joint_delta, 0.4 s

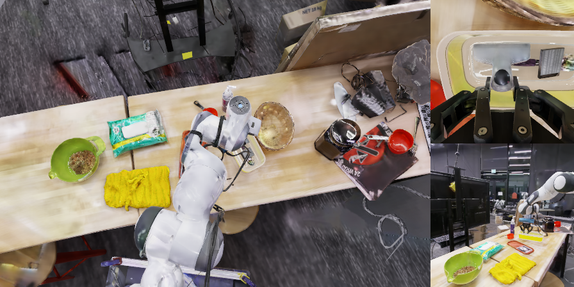R joints -11 29 -6 -101 5 131 37, 634 -184 51, 0 0 -100, -85 -52 0, 32. Camera 244 -139 1216, 29 3 -96, 9 -100 0

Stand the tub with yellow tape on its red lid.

R500495499503499492501520
